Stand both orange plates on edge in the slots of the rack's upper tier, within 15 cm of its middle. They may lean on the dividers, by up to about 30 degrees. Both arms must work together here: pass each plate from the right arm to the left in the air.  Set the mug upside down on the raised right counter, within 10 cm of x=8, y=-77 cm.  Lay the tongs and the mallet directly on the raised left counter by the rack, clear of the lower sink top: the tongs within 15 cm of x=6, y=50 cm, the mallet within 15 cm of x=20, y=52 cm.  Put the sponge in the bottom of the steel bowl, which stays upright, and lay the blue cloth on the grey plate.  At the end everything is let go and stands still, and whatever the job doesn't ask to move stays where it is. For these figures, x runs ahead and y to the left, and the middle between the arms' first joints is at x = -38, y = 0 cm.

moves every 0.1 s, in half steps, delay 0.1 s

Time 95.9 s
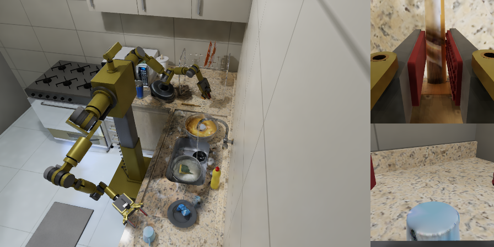C544 R439827388577502436436501423081e344761416 L556831678539592507435533432015e464782709

L531578549500488498490e490508519
L522588536500490500490e490510510
L514584530500492502490
L513574524500494502490
L509556512
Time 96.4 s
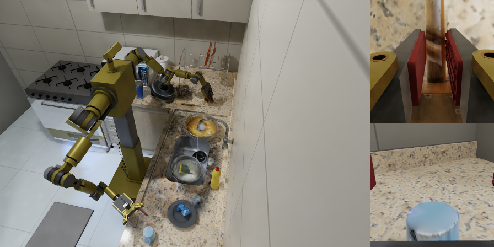C544 R439827388577502436436501423081e344761416 L564851691539591511443534425015e461784712

L501540504
L498530500
L498524500
L500512500
hold
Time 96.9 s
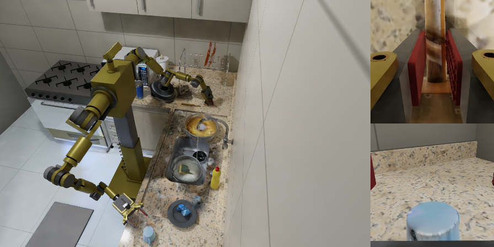C544 R439827388577502436436501423081e344761416 L565860692539591512444534424015e460785711

hold
hold
L500500500500500500516
L500500500500500500516
L500500500500500500515
L500500500500500500506
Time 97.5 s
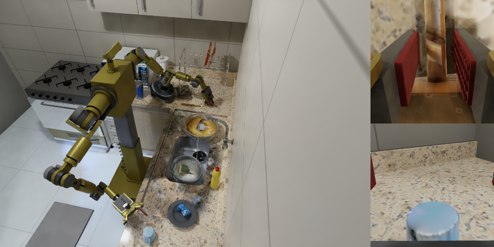C544 R439827388577502436436501423081e344761416 L565861692539591512444534424026e460786710

hold
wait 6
L500490500
L500482500
L502460502
L500442502
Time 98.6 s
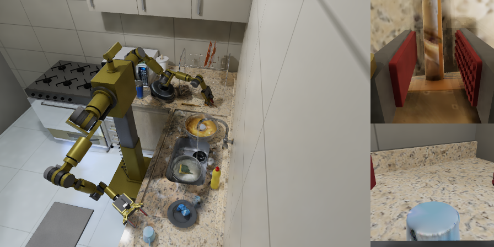C544 R439827388577502436436501423081e344761416 L564858691538592512443533425029e461785711

L489424488
L474412475
L466414462
L460420455
L465434460
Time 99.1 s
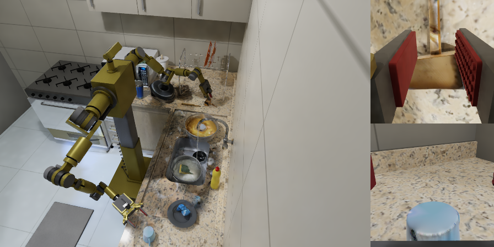C544 R439827388577502436436501423081e344761416 L557837686538592512444533424029e462783711

L475446466
L483464479
L491478488
L495490495
hold
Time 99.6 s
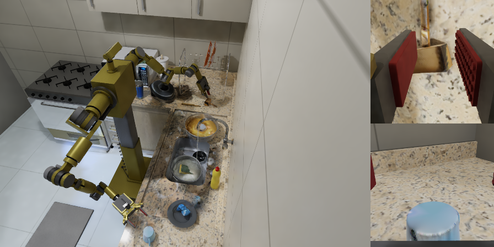C544 R439827388577502436436501423081e344761416 L552827681538592512444533424029e464781709

hold
hold
hold
hold
hold
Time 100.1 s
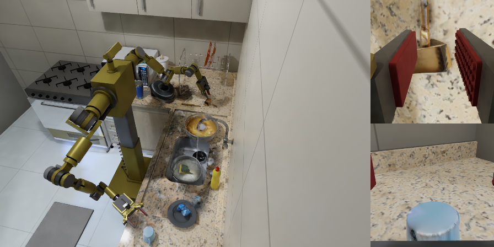C544 R439827388577502436436501423081e344761416 L552826680539591512444534424029e464781709

hold
hold
hold
hold
hold
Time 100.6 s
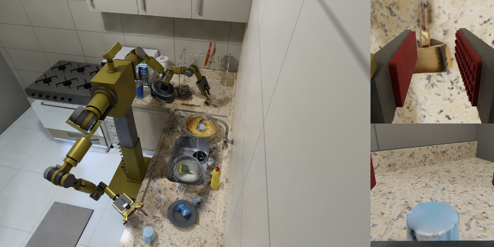C544 R439827388577502436436501423081e344761416 L552826680539591512444534424029e464781709

hold
hold
hold
hold
hold
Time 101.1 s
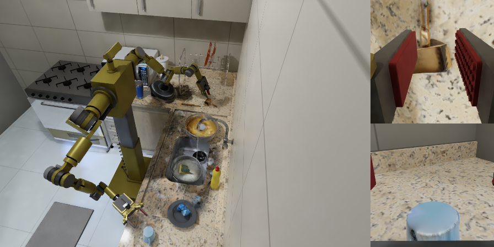C544 R439827388577502436436501423081e344761416 L552826680539591512444534424029e464781709

done
